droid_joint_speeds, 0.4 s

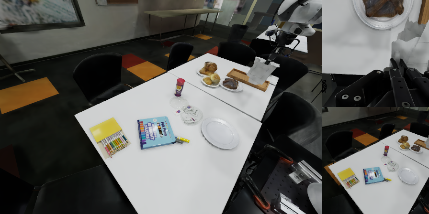R joints -16 35 -35 -93 21 124 107, 502 485 239, 6 1 -100, 97 25 6, 9. Camera -480 310 518, 46 54 -71, 81 -59 7

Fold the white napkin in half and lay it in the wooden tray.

[-0.11, 0.18, 0.04, 0.15, 0.09, 0.00, -0.01, 1.00]
